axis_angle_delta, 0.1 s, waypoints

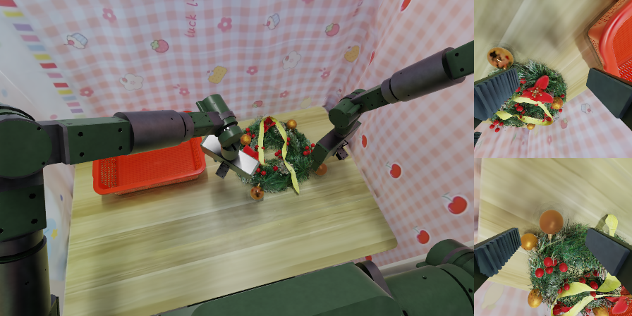R 412 -347 87, 0 1 -100, -46 89 1, 86. L 434 -30 139, 28 -3 -96, 68 71 18, 86. Camera 64 38 828, 49 -12 -86, -24 -97 0

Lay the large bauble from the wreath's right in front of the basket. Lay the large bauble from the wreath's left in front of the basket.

right rotation: -0.30 -0.23 -0.93 0.9
left position: -5.5 -6.6 -4.9; rotation: -0.33 0.93 -0.13 10.9
